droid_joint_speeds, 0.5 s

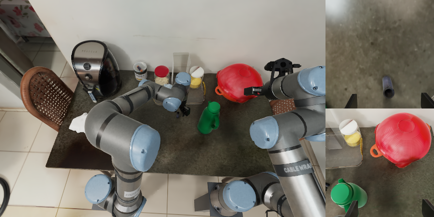R joints -72 -53 -112 -77 82 15, 375 -360 427, 50 1 -87, 1 -100 0, 88. L joints -114 -111 -103 -57 90 -161, 475 -53 79, -1 0 -100, 68 73 0, 87. Camera -88 18 1035, 52 3 -85, 5 -100 0

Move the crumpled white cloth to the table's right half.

[0.00, 0.00, 0.00, 0.00, 0.00, 0.00, 0.00, 0.00, 0.00, 0.00, 0.00, 0.00, 0.00, 0.00]
